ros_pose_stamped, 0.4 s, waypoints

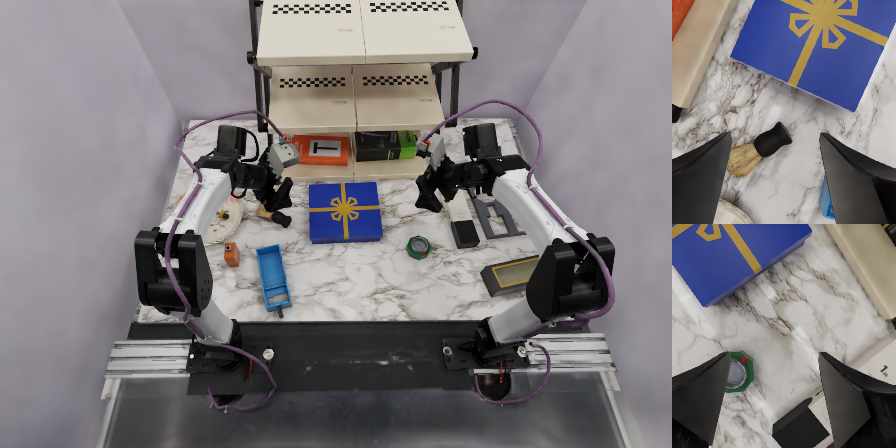R 360 -177 166, 40 60 -69, 85 -53 3, 70. L 375 182 153, 35 -67 -65, -89 -45 -2, 71. Camera -179 54 929, 51 -1 -86, -1 -100 0
right_pose: {position: {x: 0.3603, y: -0.1770, z: 0.1659}, orientation: {x: -0.801, y: -0.452, z: -0.349, w: 0.178}}
right_gripper: {position: 0.0701}
left_pose: {position: {x: 0.3750, y: 0.1823, z: 0.1534}, orientation: {x: 0.772, y: -0.480, z: 0.361, w: 0.211}}
left_gripper: {position: 0.0706}

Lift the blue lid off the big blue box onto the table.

right_pose: {position: {x: 0.3829, y: -0.1187, z: 0.1083}, orientation: {x: -0.678, y: -0.633, z: -0.278, w: 0.249}}
right_gripper: {position: 0.0700}
left_pose: {position: {x: 0.3837, y: 0.1536, z: 0.0928}, orientation: {x: 0.685, y: -0.632, z: 0.268, w: 0.245}}
left_gripper: {position: 0.0703}
